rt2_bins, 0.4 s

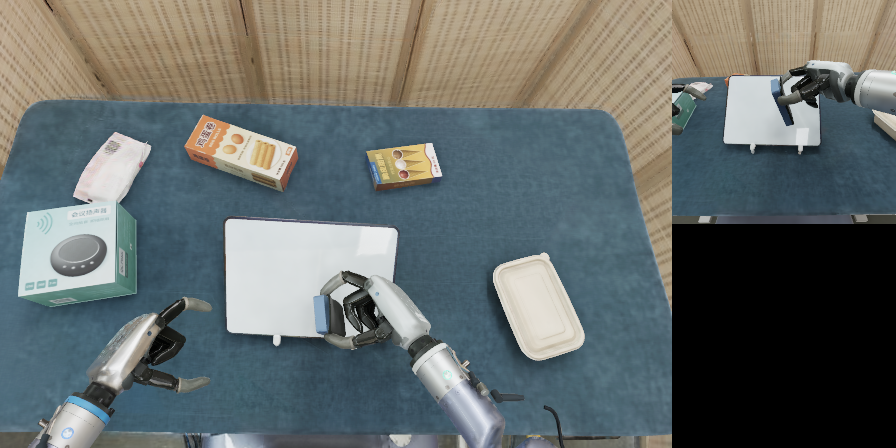R 345 -3 204, -15 99 -3, 99 15 -2, 54, tips -27 90 123, -42 135 140, -45 75 99, -54 73 77, -71 74 70. L 292 180 189, 9 -92 -39, 99 13 -8, 93, tips 0 76 136, 9 157 148, 23 79 88, 35 78 70, 53 83 64. Camera 235 -2 847, 37 0 -93, 5 -100 2

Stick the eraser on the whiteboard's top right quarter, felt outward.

0 135 122 122 73 72 168 143 128 128 128 128 128 128 128 128 128 128 128 128 128 128 128 124 139 131 135 125 131 0 128 128 128 128 128 128 128 128 128 128 128 128 128 128 128
